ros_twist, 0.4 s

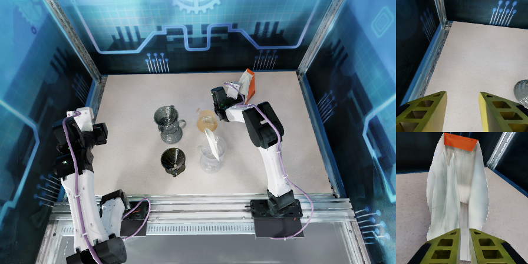R 536 -217 71, 70 -63 -32, -56 -77 29, 8. L 249 372 268, 81 15 -57, 17 -98 0, 35. Camera -157 -12 941, 49 2 -87, -1 -100 -2

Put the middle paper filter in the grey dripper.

right_twist: {linear: {x: -0.001, y: 0.000, z: 0.000}, angular: {x: -0.01, y: 0.00, z: 0.01}}
right_gripper: {position: 0.007}
left_twist: {linear: {x: 0.000, y: 0.000, z: 0.000}, angular: {x: 0.00, y: 0.00, z: 0.00}}
left_gripper: {position: 0.036}
